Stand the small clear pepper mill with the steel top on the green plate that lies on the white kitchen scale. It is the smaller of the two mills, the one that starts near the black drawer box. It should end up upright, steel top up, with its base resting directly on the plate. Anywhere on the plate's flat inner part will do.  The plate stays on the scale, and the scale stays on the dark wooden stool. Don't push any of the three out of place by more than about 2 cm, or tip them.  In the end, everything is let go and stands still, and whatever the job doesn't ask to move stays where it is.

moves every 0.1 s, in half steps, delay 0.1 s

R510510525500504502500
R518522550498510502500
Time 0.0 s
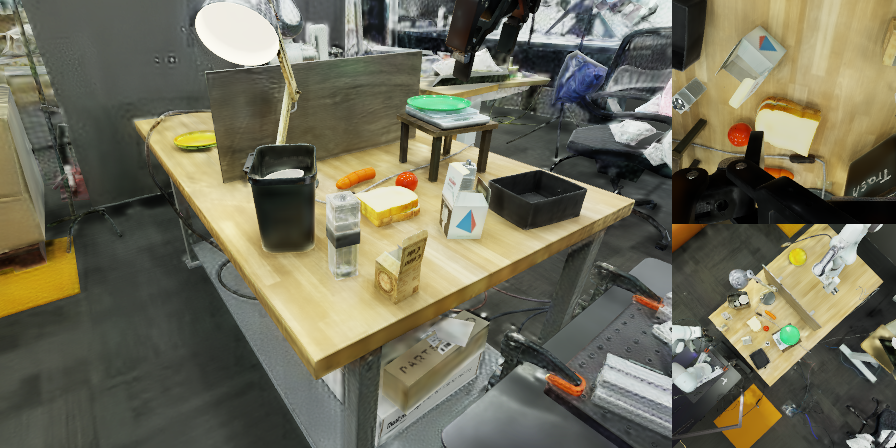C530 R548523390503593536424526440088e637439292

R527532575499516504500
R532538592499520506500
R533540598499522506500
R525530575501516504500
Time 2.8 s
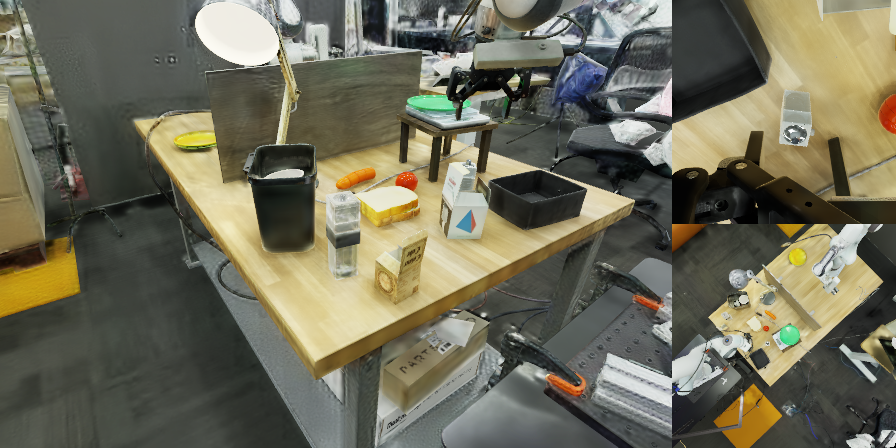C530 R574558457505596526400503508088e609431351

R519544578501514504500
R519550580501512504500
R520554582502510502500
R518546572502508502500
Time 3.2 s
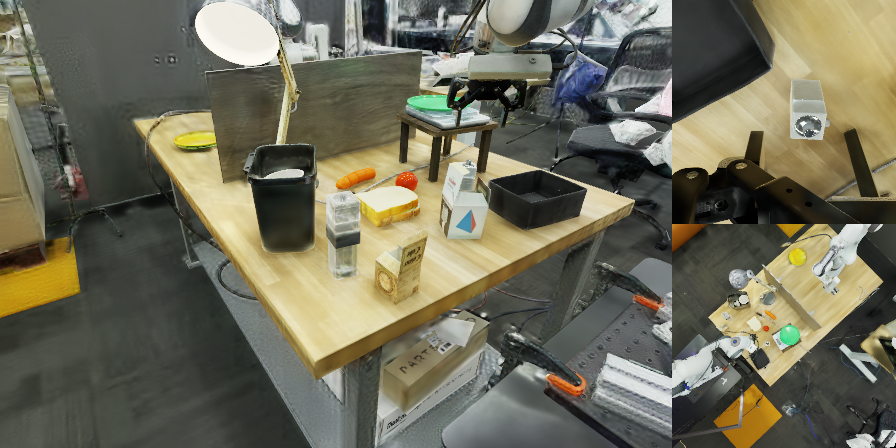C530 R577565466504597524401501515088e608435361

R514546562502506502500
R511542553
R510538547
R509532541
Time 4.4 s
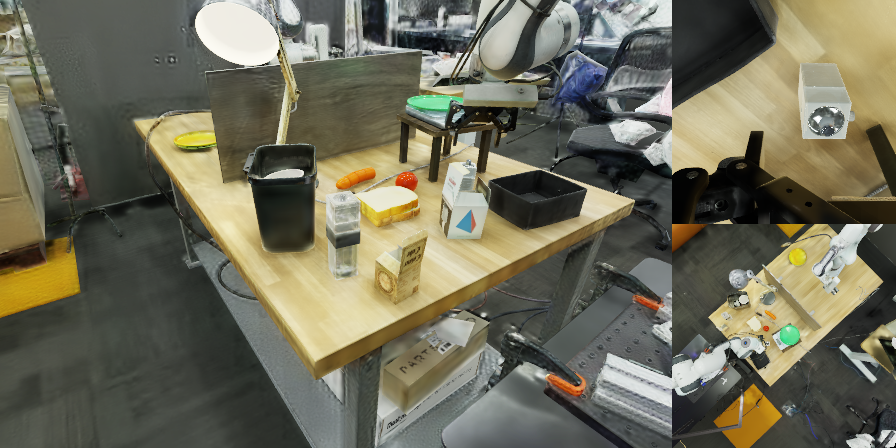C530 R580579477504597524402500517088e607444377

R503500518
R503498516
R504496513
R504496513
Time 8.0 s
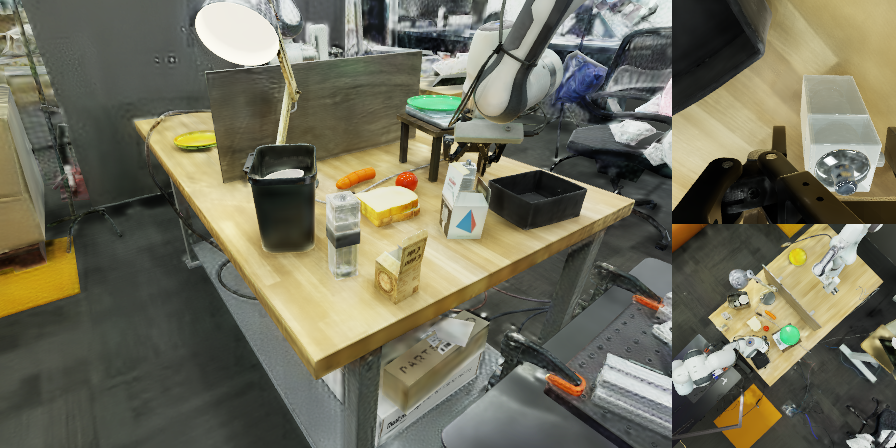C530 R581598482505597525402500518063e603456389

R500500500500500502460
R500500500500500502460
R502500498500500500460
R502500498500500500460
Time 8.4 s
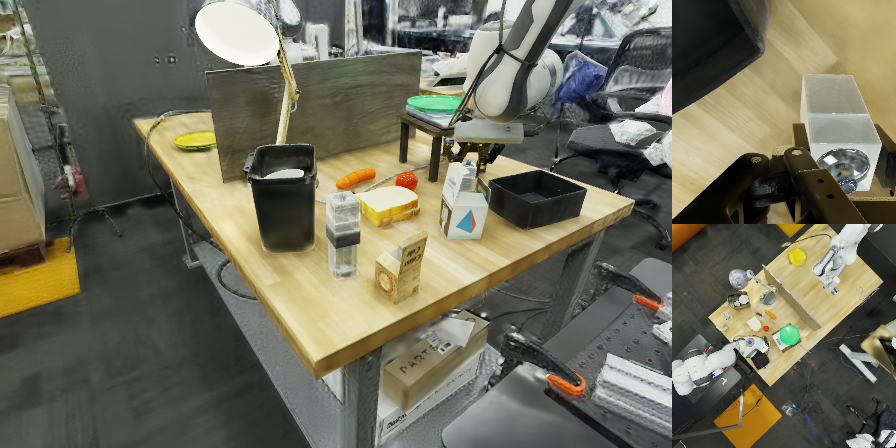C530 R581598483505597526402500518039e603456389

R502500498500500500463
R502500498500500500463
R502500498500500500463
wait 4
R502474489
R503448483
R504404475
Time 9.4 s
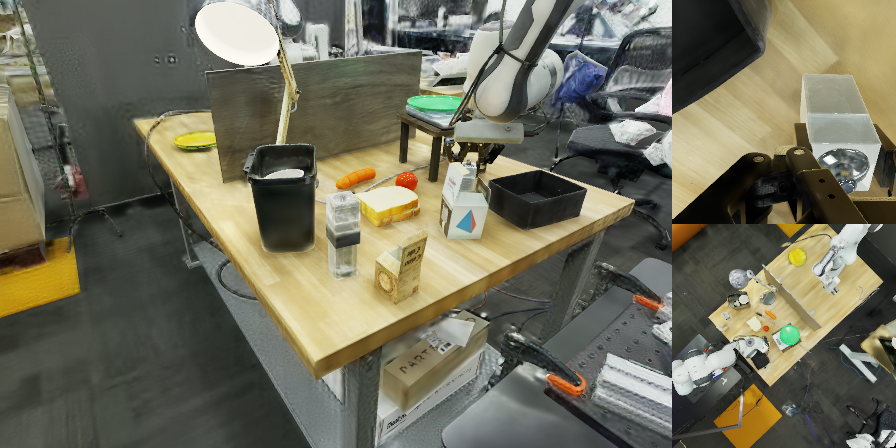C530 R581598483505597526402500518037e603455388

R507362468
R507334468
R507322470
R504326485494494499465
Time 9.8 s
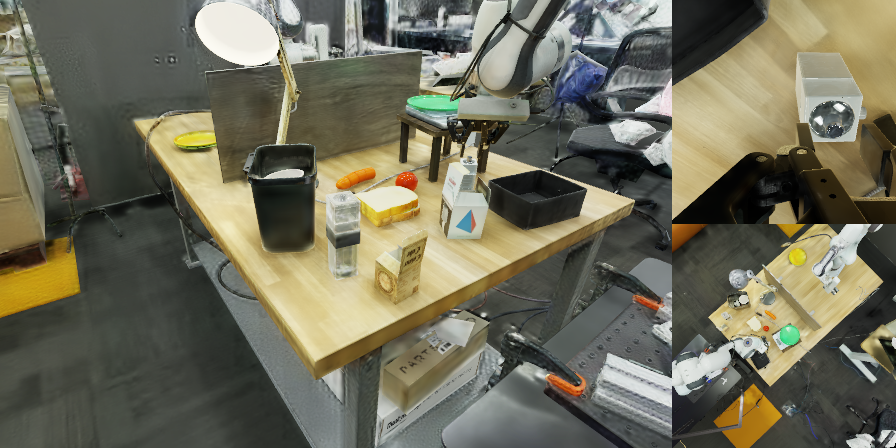C530 R581582483505596528402499519031e606448381

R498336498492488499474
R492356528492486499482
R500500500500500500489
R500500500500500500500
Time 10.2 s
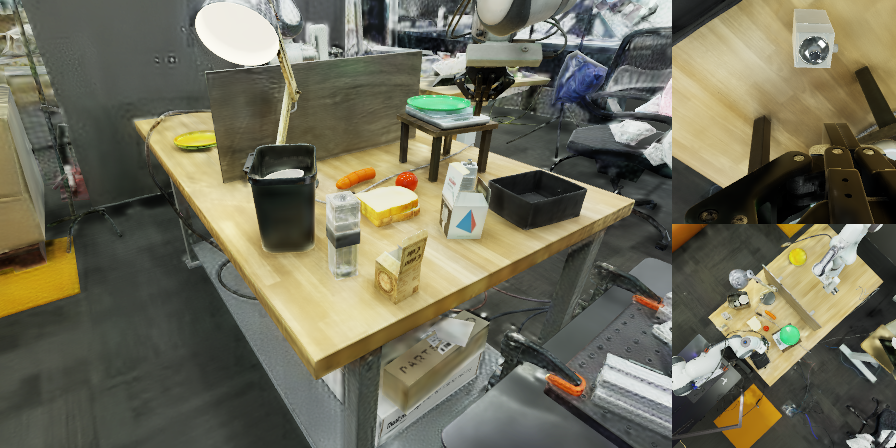C530 R581559485505596529401500517001e609439370

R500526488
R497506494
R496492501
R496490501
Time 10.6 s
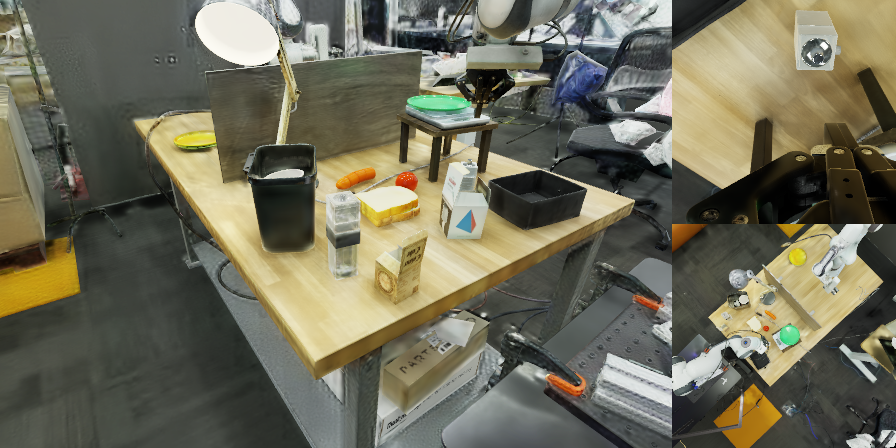C530 R582561484505596528401500517000e609440371

R496490501
R496520501500500500540
R498550498498500500540
R498554498498500500540
R500576498496502501540
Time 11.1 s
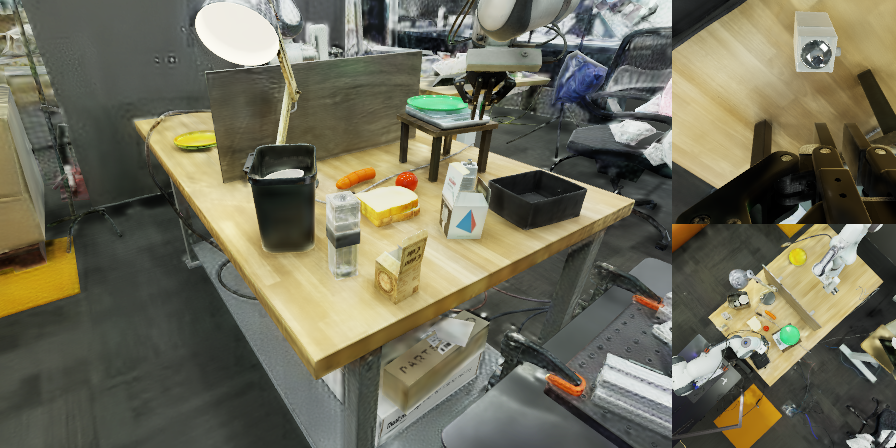C530 R582564484504596528401500517017e609440372

R498588500496502501540
R496578501498502498531
R496584503498502498522
R495588505500502498512
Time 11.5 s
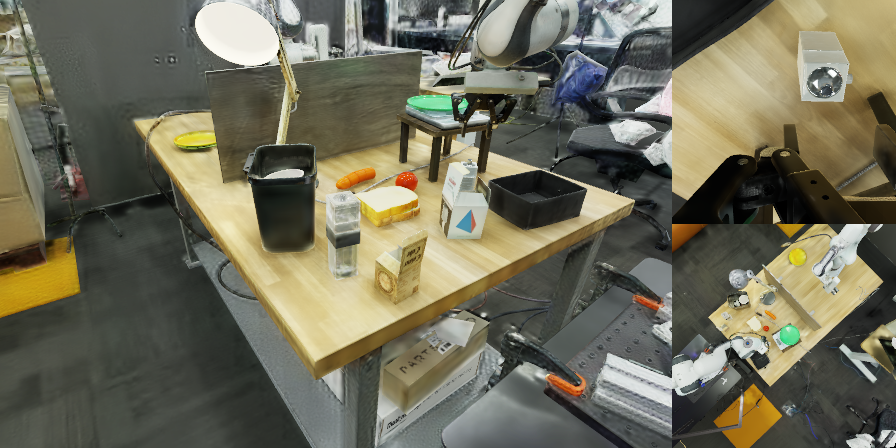C530 R582575483504597526402500518055e608444377

R495576507
R493576509
R494570511
R494564513
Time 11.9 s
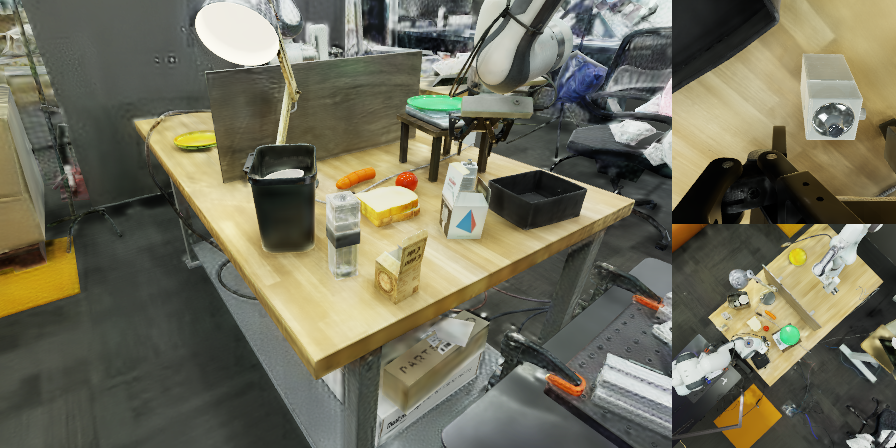C530 R582586482505597525402500518063e606449383

R496556513
R496542513
R496534513
R496528513
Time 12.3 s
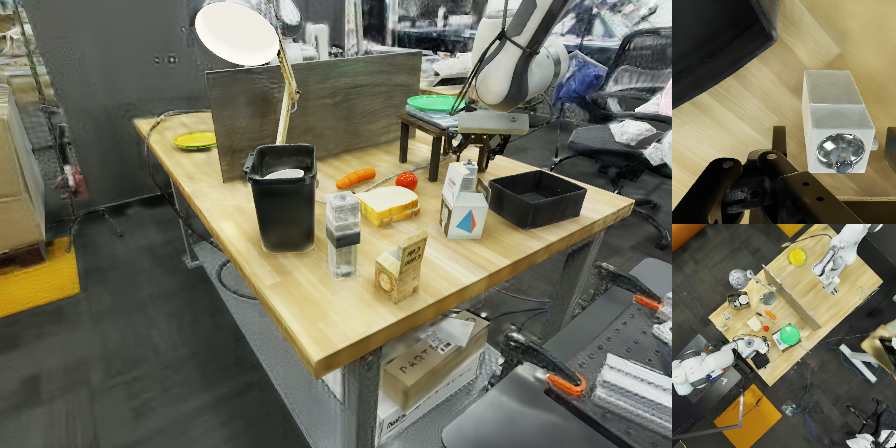C530 R582594482505597525402500518063e604453387

R496526511
R496526511
R495526509
R495526509
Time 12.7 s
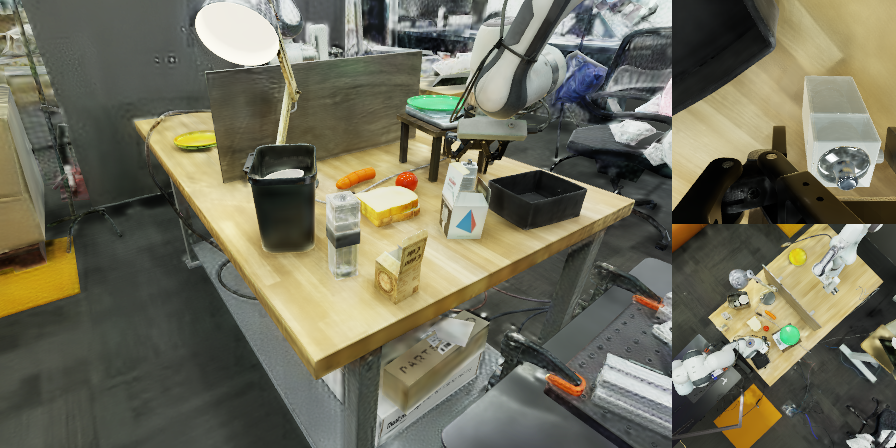C530 R582597482505597525402500518063e603455388

R497524509
R497518509
R497512509
R497508509
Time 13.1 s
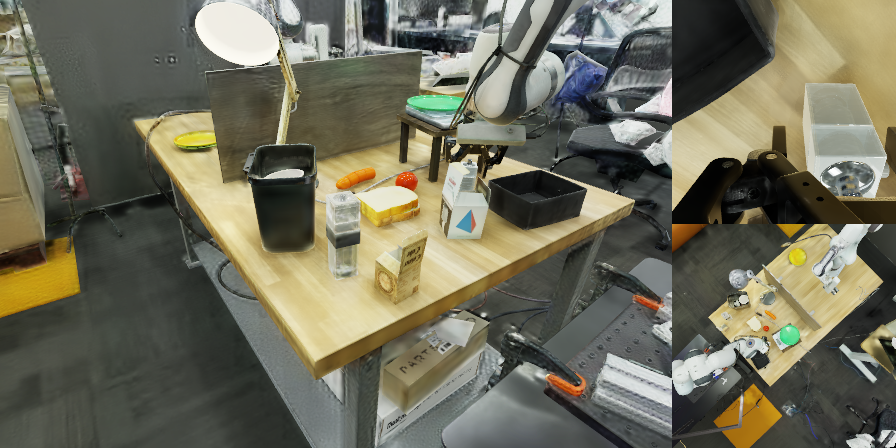C530 R582599482505597525402500518063e603457389

R497506509
R497506509
R497506505
R498504502
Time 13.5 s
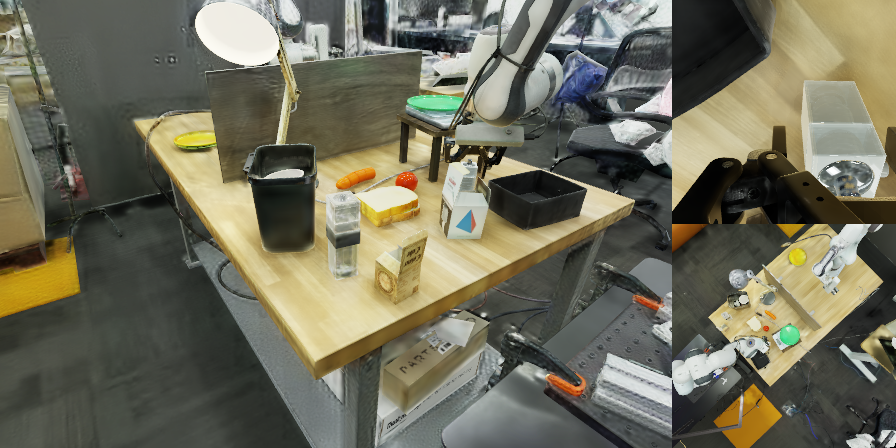C530 R581600483505597526402500519063e602457390

hold
hold
hold
hold
R502498500500500500460
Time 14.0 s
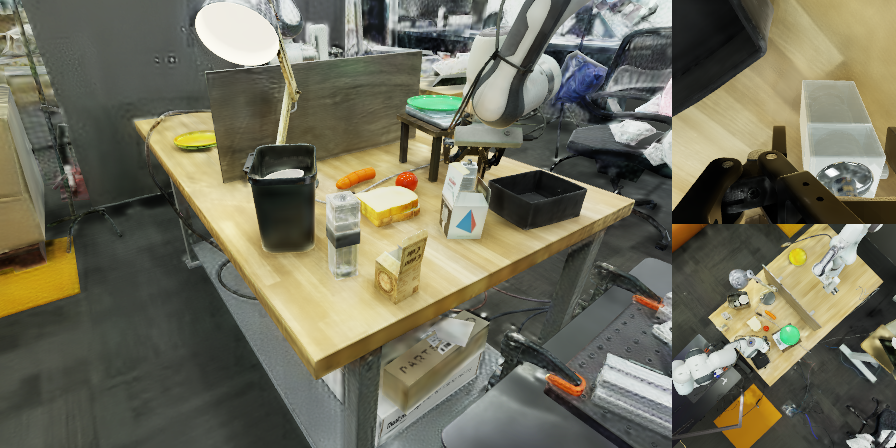C530 R581600484505597526402500519063e602458390

R500498500500500500460
R500498498500500500460
R500498498498500500460
R500498498498500500461
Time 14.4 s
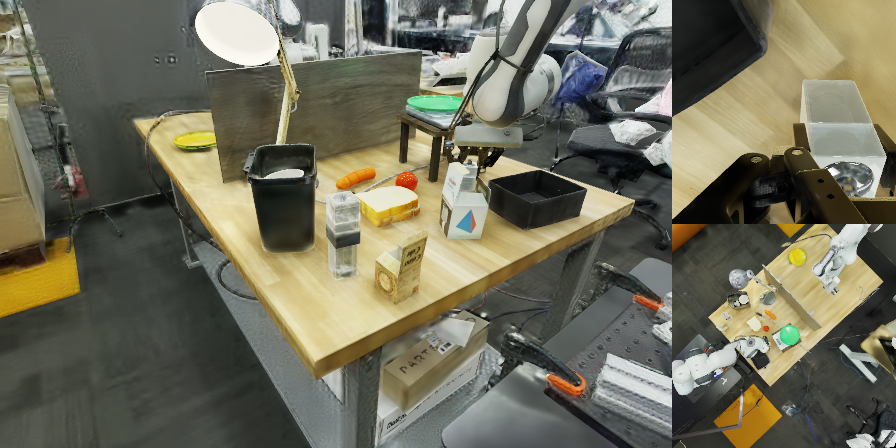C530 R581600484505596526402500519038e602458390

R500498498498500500463
R500498498498500500463
R500498498498500500463
hold
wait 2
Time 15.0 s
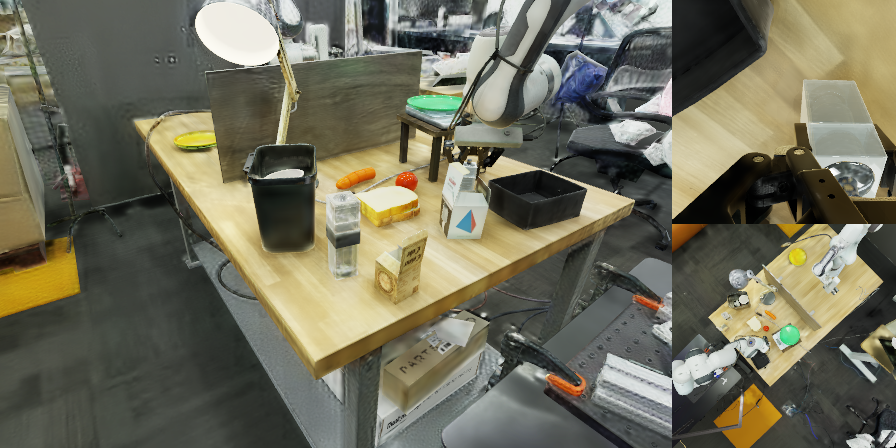C530 R581600484505597526402500519037e602458390

hold
R503470495
R505444491
R504398487
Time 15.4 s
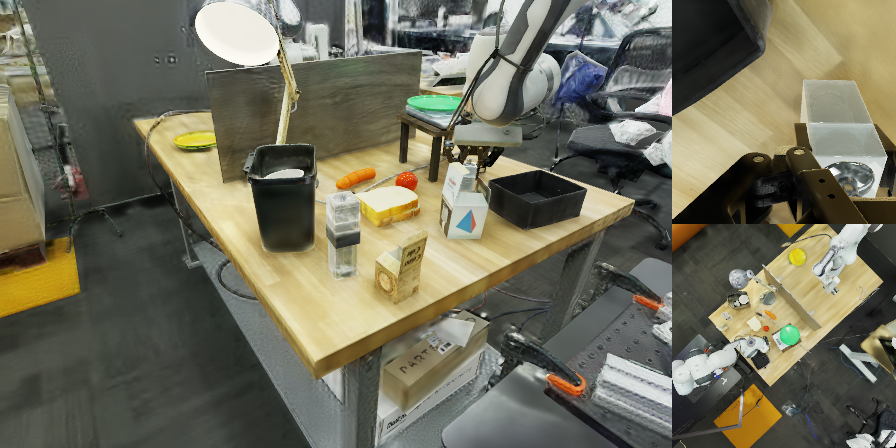C530 R581599484505597525402500519037e603457390

R505364483
R505342479
R504332477500496502490
R504336485500492502490
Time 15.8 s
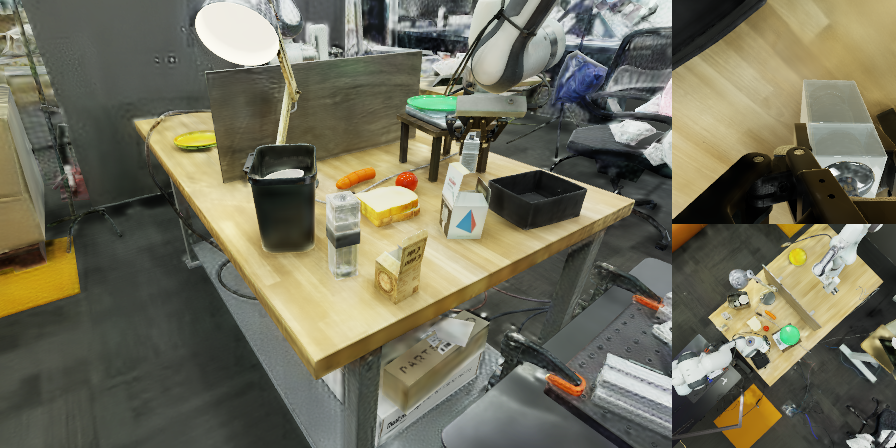C530 R581582485506597526402501519037e606449382

R501342496498490502490
R497356519498488500490
R491366542498486500490
R481386578500484502490
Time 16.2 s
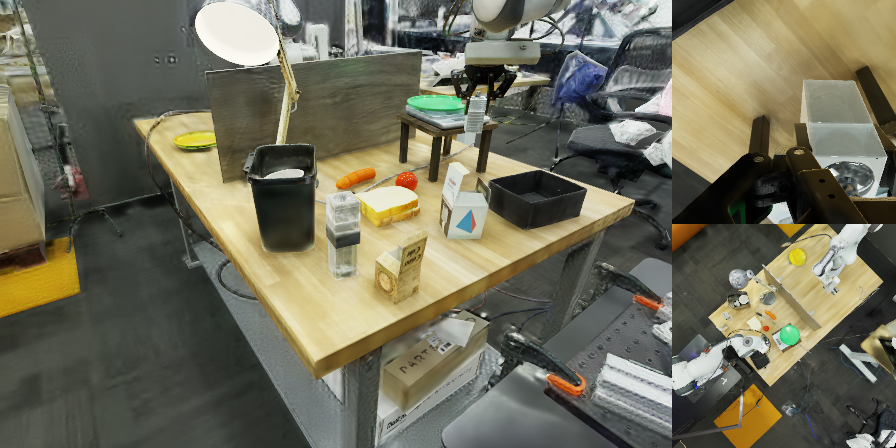C530 R581558487505596526401501515037e609440372

R475406604498484502490
R472442614498484502490
R471472618499486504490
R469496621499488504490
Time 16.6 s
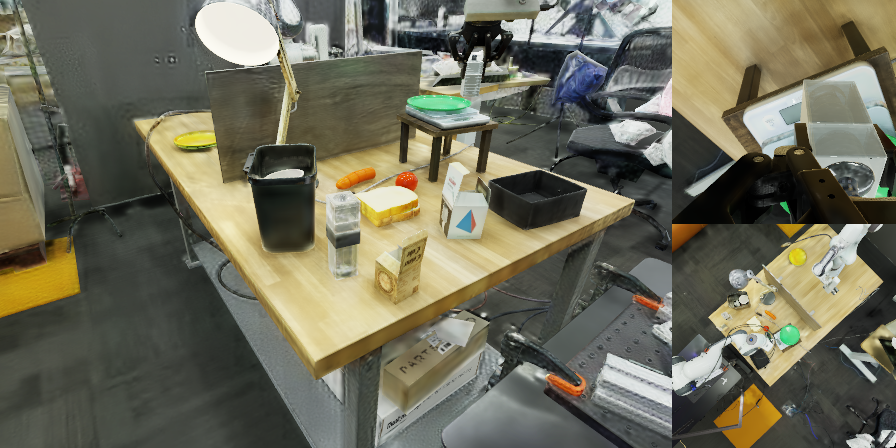C530 R579541498504596526400502508037e609441373

R475510593499490504490
R473518594499492504490
R472522598499492504490
R470520602499490504490
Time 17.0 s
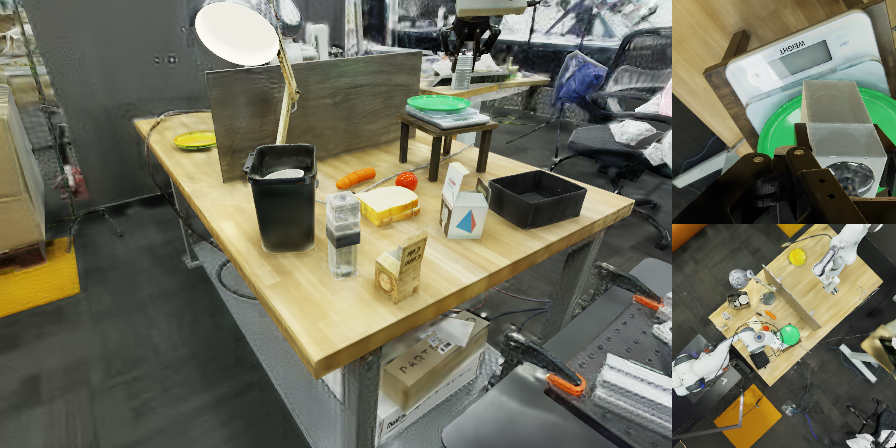C530 R577541511503596526400502504037e608448382

R472520588499492504490
R473524582501494504490
R473526571501494504490
R472526563
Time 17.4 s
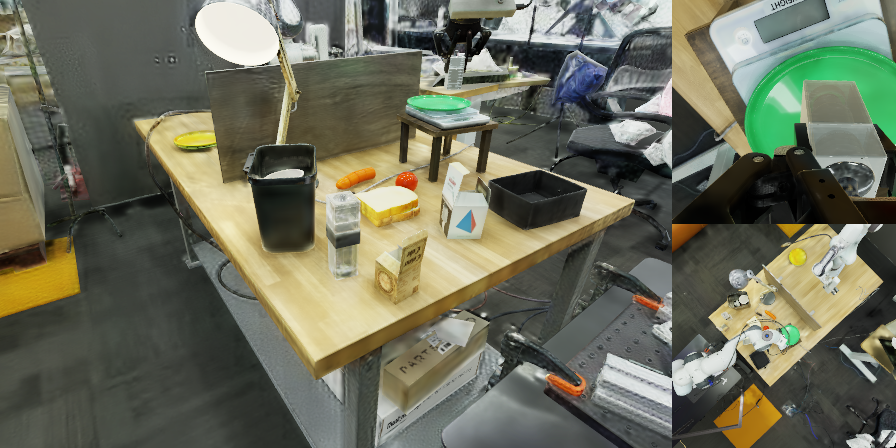C530 R575542521501597526400501501037e607457391

R473524555
R474522549
R475520543
R478518536
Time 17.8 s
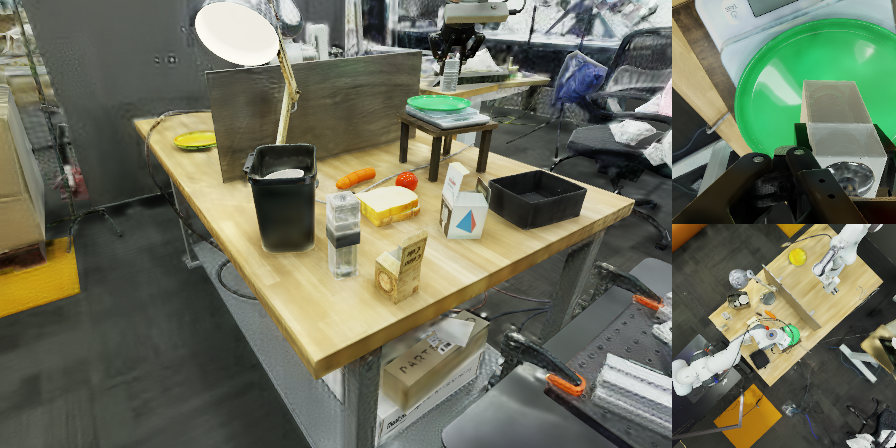C530 R574545527501597525400500501037e606464396

R479516534
R479516532
R479516532
R480514526
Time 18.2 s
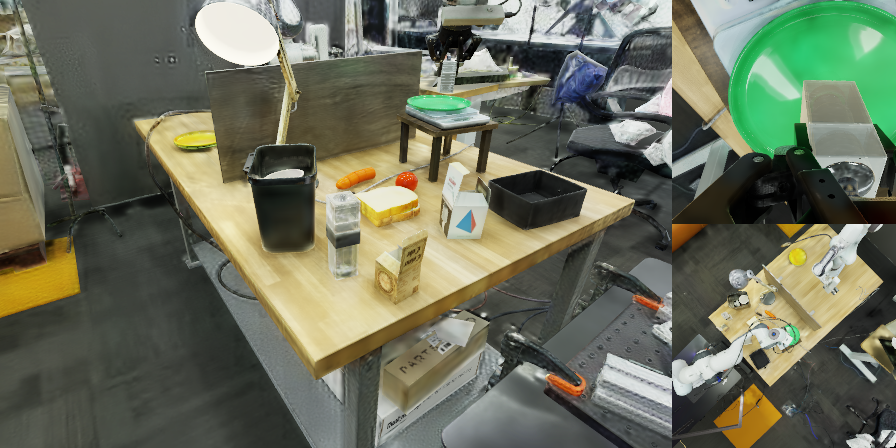C530 R573546531500597525400500501037e605469398

R481512519
R482510515
R484508511
R483508509
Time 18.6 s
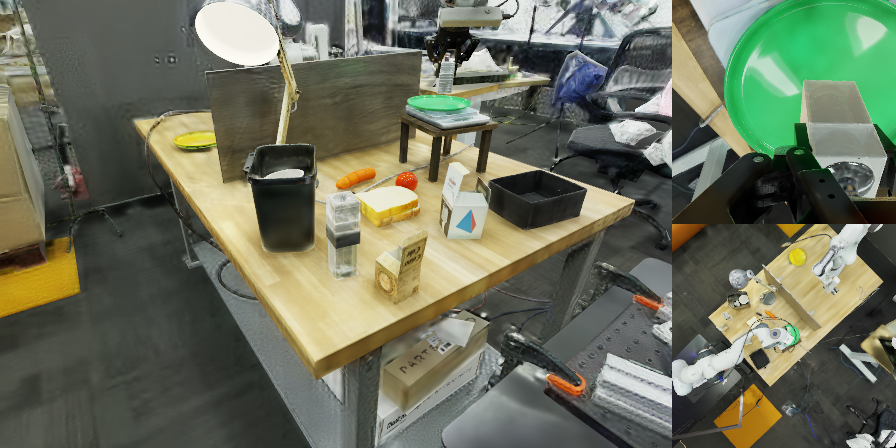C530 R573547532500597525400500501037e604472400

R485508509
R487508506
R493506505
R499502504
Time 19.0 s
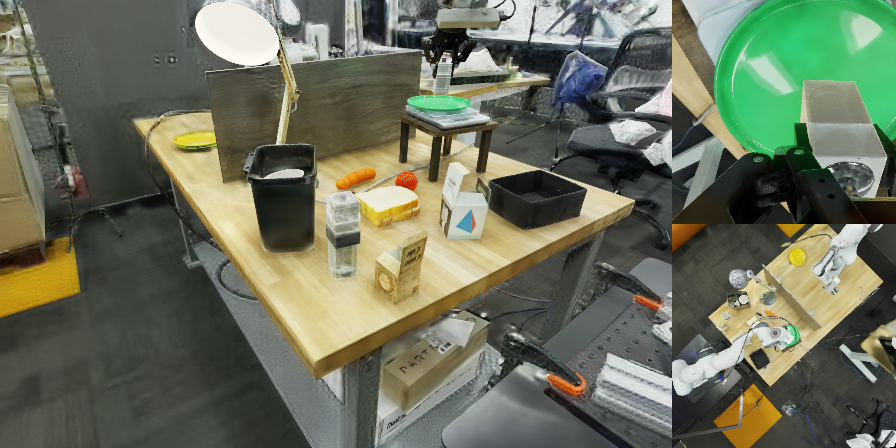C530 R571548533499597526400500499037e603473400

hold
R504498501
hold
hold
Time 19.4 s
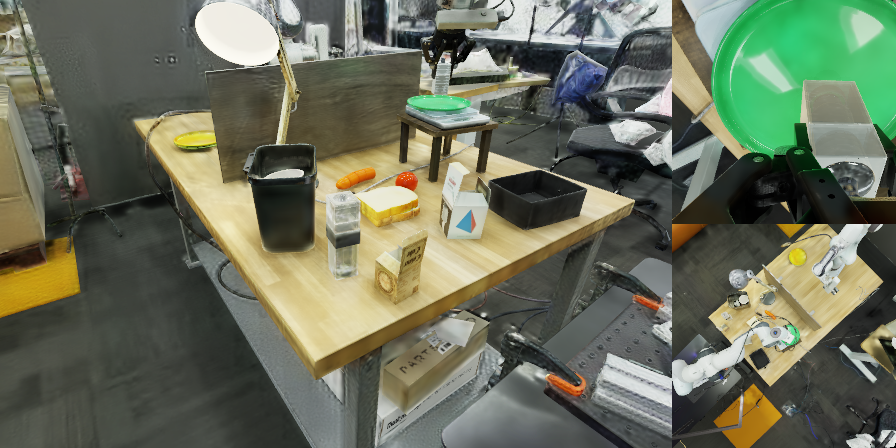C530 R571548534500597526400500499037e603474401

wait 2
R500510498
R500520498
R500526498
R500528498
R500524500
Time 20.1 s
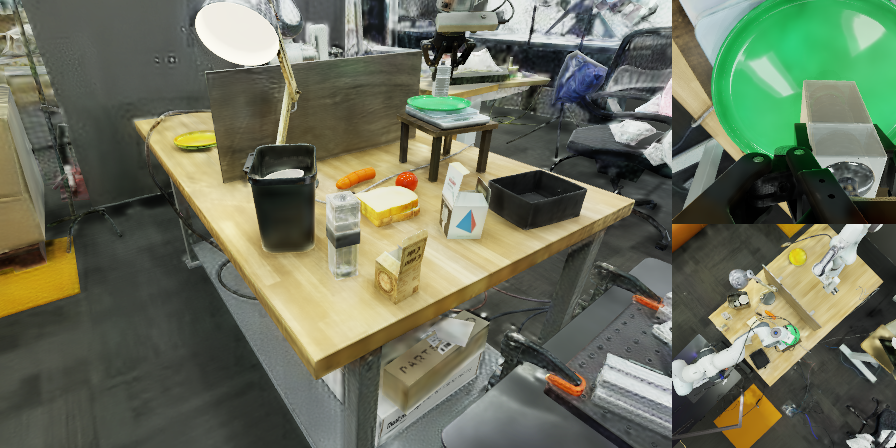C530 R571550533500597525400500499037e603474401

R498522502
R498520502
R499518504
R499514504
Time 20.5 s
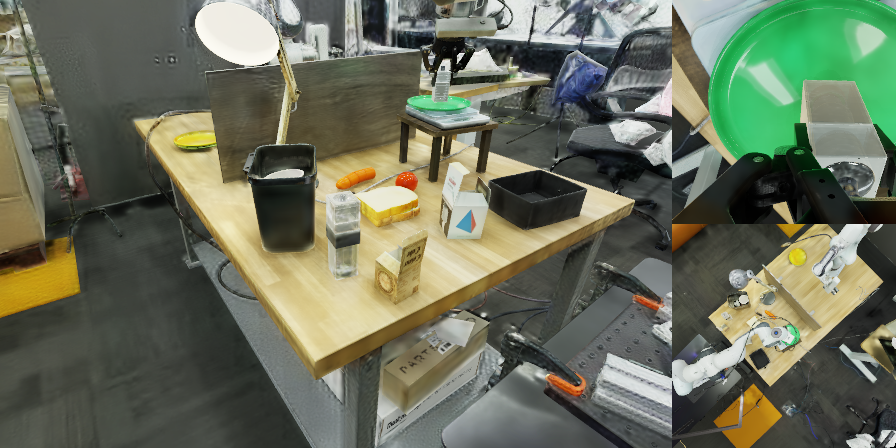C530 R571553533500597524400500499037e603476402

R498508502
R500504502
R500502502
hold
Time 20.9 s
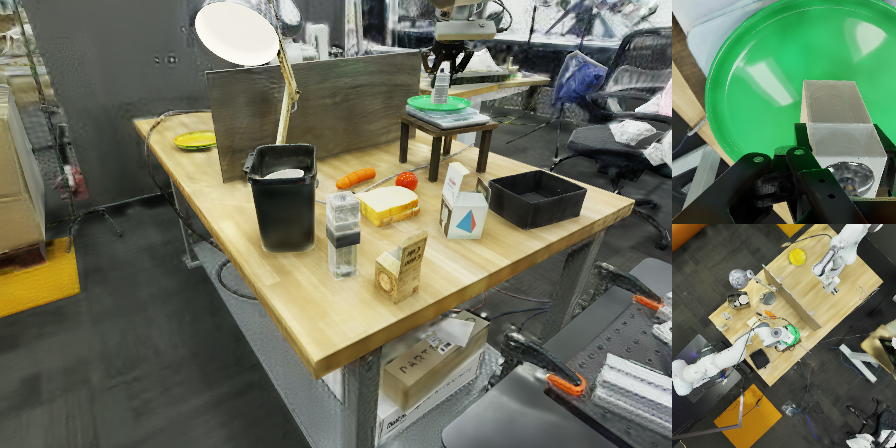C530 R571554534499597525400500499037e603476402

hold
R501498496
R501496496
R503494495
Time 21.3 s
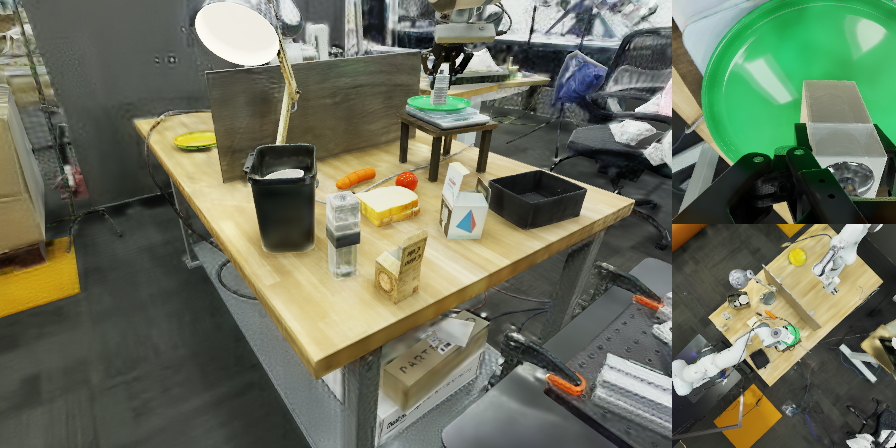C530 R570555534499597526400499499037e603476402

R503496495
R502498498
hold
hold
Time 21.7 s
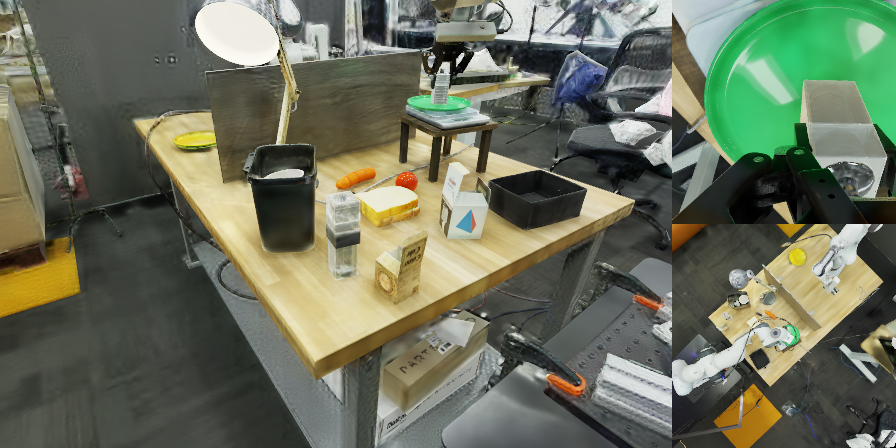C530 R571554533499597526400500498037e603475401

hold
hold
hold
hold
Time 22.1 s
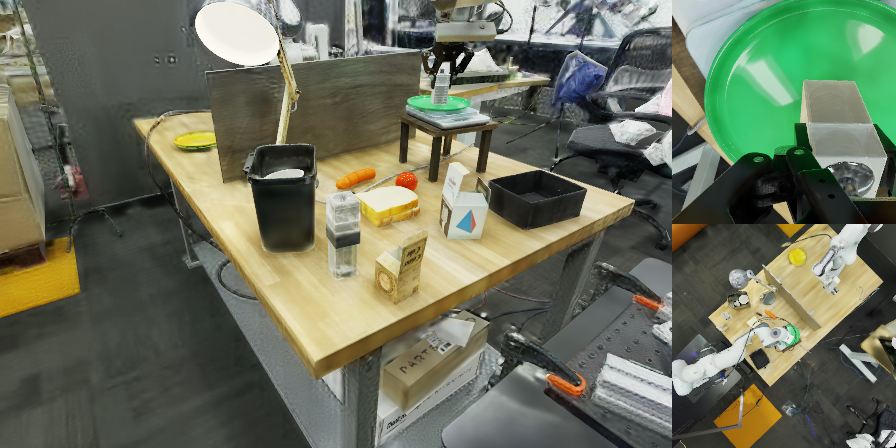C530 R571554533499597526400500499037e603475401

R500500502500498498526
R500500502500498498526
R500500502500498498526
R500500502500498498525
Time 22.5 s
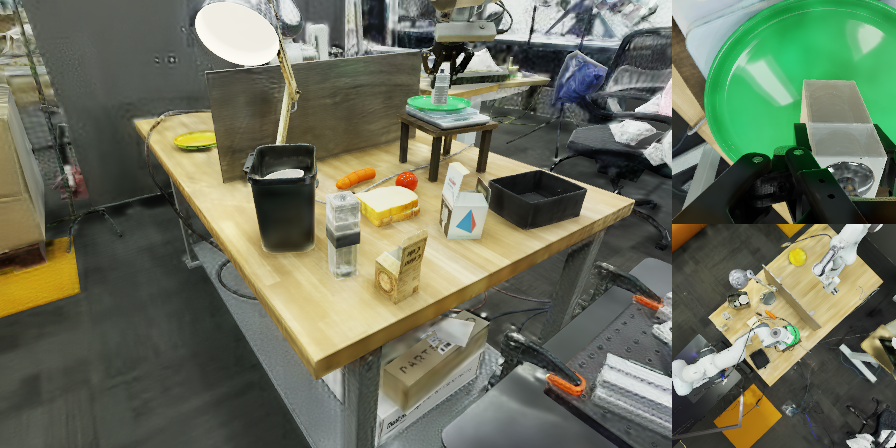C530 R571554533499597526400500499043e603475401

R500500502500498498515
R500500502500498500506
hold
hold
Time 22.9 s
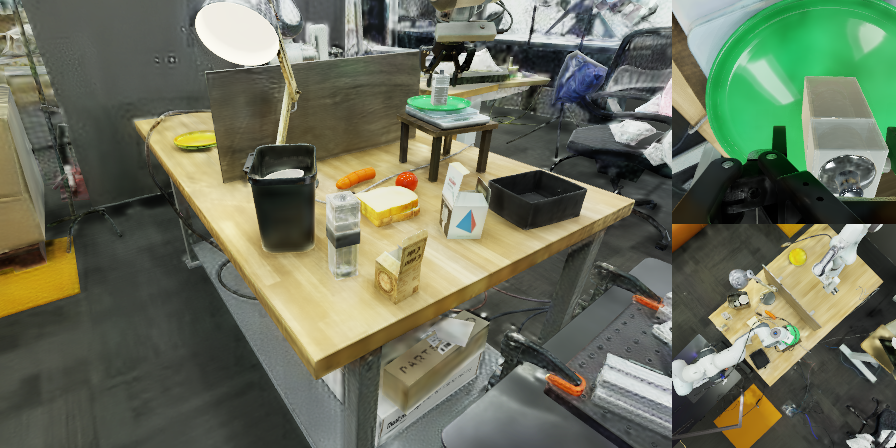C530 R571554533500597526400500499063e603475401

hold
hold
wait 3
R501474494500500500525
R502446486500500500525
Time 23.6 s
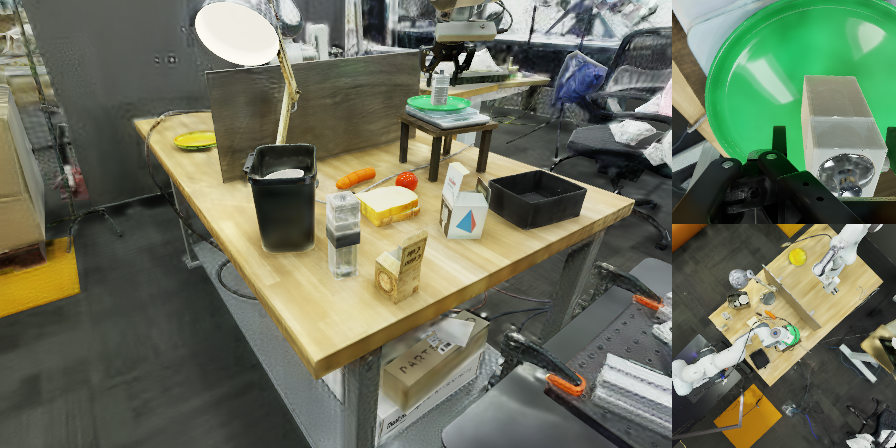C530 R571554533500597526400500498064e603474401

R501404471498500500522
R503368457498500498512
R504360451
R503368447
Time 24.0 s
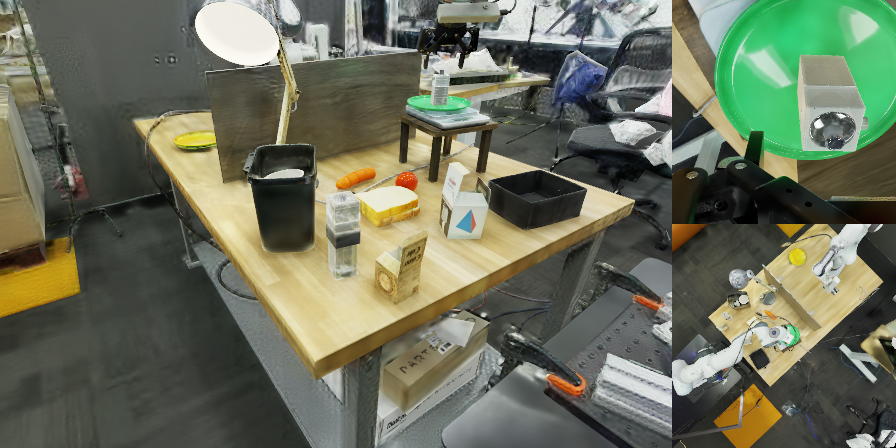C530 R570541532500596527400500498088e603470399

R503418455
R502466465
R502500473
R503514479
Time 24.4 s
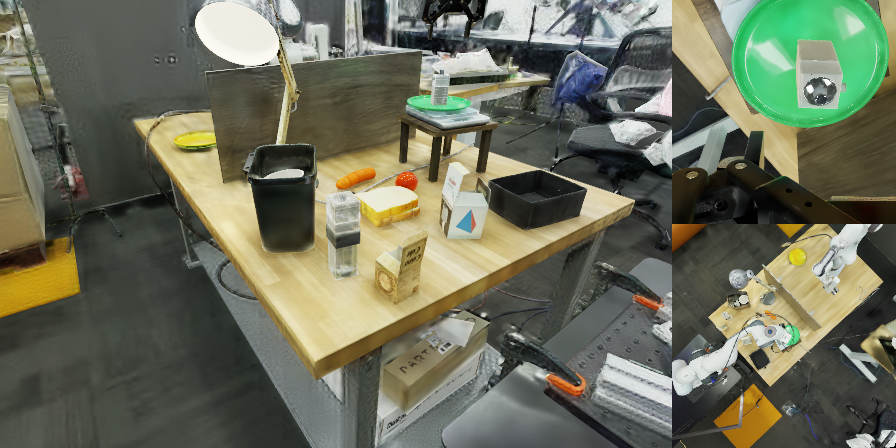C530 R571526529500596528400501498088e604463394

R501512482
R502506486
R502502488
R500498490
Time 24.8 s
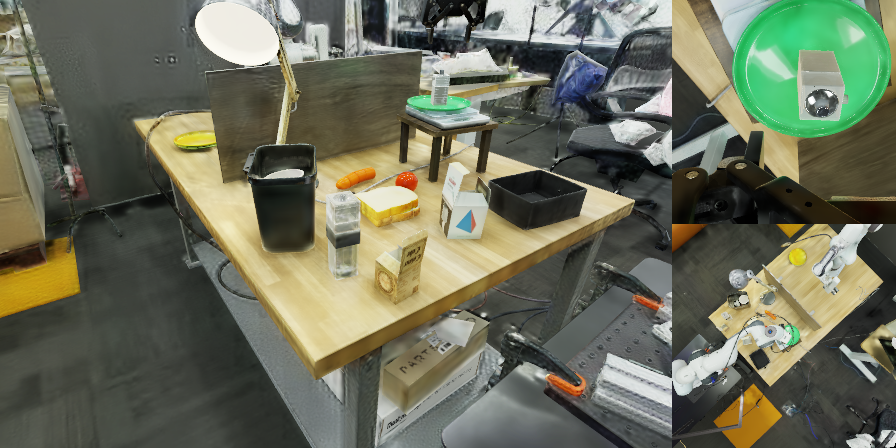C530 R571528527501597526400502498088e604462394

R499496494
R498496498
hold
R499502504
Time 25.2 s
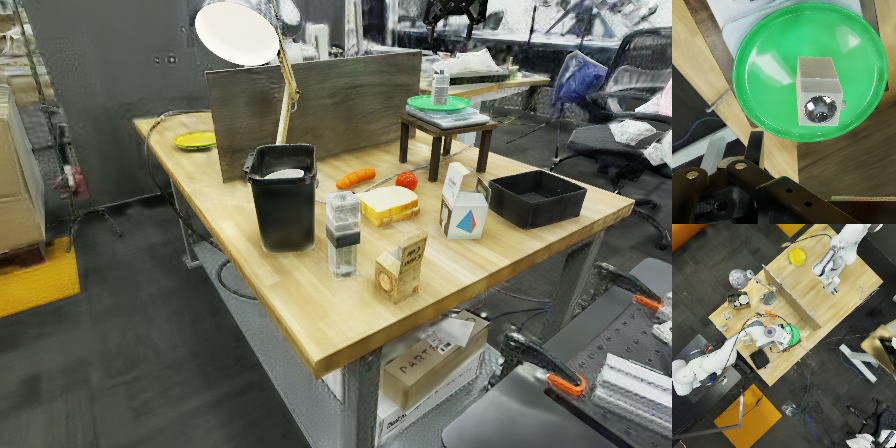C530 R571527526500597525400501498088e604461393

R501502504
R501502504
hold
hold
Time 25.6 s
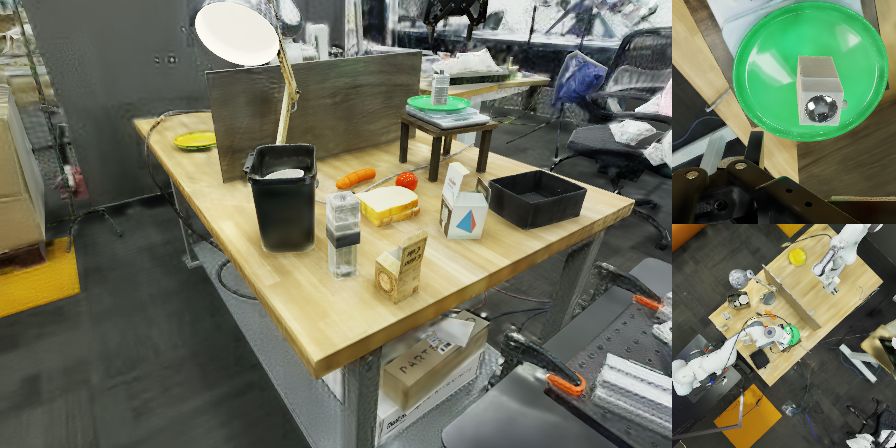C530 R571528526500597526400500498088e604461393

hold
hold
hold
hold
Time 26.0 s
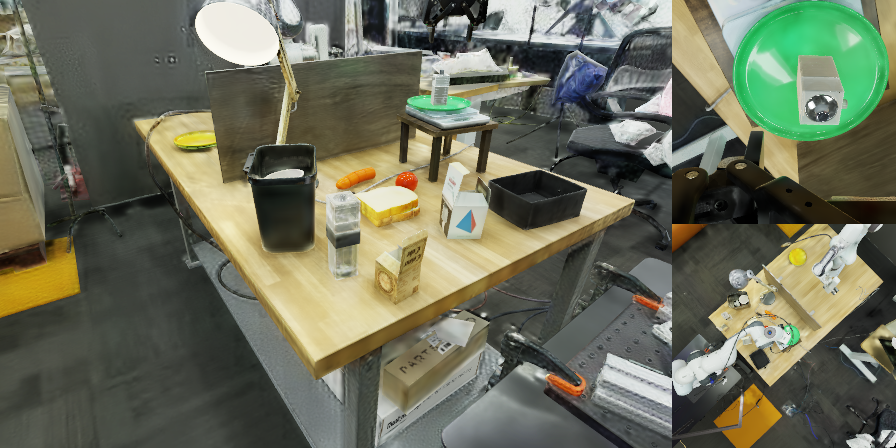C530 R571528526500597526400500498088e604461393

hold
hold
hold
hold
